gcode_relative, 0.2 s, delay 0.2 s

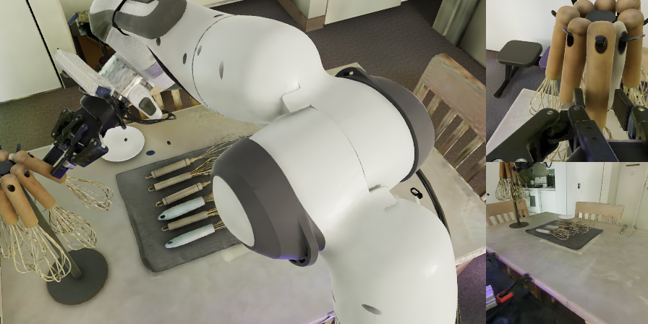R 539 336 366, -33 82 -46, 94 33 -9, 34. Camera -28 204 958, 59 -24 -77, -37 -93 0

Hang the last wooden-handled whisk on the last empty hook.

G91 G1 X5.9 Y-21.7 Z25.2 A0.1 B0.0 C0.1 S60.3
